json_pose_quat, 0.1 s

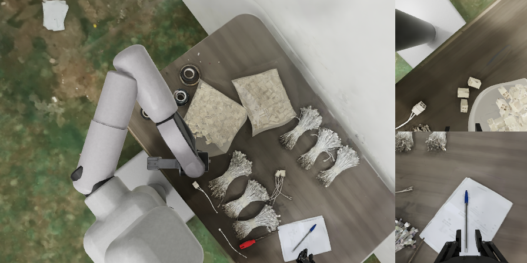R 372 -488 104, 64 10 -76, 14 -99 -1, 21. L 250 61 94, 11 -9 -99, 61 79 0, 42. Camera 170 170 1222, 14 -2 -99, 78 -61 12
{"right": {"position": [0.372, -0.488, 0.104], "rotation": [0.029, -0.936, -0.066, -0.346], "gripper": 0.021}, "left": {"position": [0.250, 0.061, 0.094], "rotation": [0.067, 0.320, 0.945, -0.022], "gripper": 0.042}}

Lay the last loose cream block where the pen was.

{"done": true}
